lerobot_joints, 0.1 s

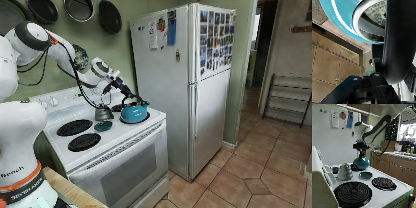R joints 53 38 -41 -97 -20 136 91, 716 119 194, 34 -53 -77, 84 55 -1, 29. Camera -77 -600 545, 78 51 -37, 52 -85 -8
{"j1.pos": 52.6, "j2.pos": 38.3, "j3.pos": -40.7, "j4.pos": -96.7, "j5.pos": -20.2, "j6.pos": 136.3, "j7.pos": 91.0, "grip.pos": 33}

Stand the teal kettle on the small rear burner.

{"j1.pos": 53.9, "j2.pos": 35.0, "j3.pos": -42.2, "j4.pos": -96.3, "j5.pos": -21.2, "j6.pos": 132.8, "j7.pos": 90.3, "grip.pos": 0}
